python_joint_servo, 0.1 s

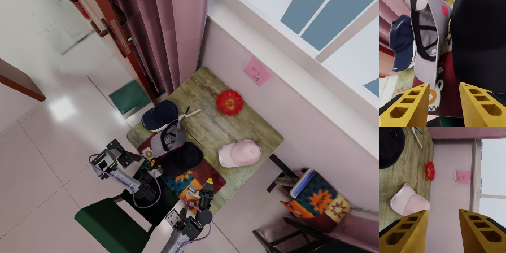R joints 4 50 35 2 -28 -96, 310 -210 269, 83 53 -20, 17 10 98, 41. L joints -87 106 62 -70 -56 -85, 148 71 95, 82 26 -51, 0 -89 -46, 40. Camera 275 -113 1256, 16 18 -97, 73 -68 -1
right.servo_j([0.071, 0.864, 0.609, 0.033, -0.489, -1.668])
right.gripper.move(0.041)
left.servo_j([-1.526, 1.853, 1.089, -1.217, -0.979, -1.486])
left.gripper.move(0.040)

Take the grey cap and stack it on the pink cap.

right.gripper.move(0.042)
left.servo_j([-1.522, 1.855, 1.090, -1.274, -0.985, -1.486])
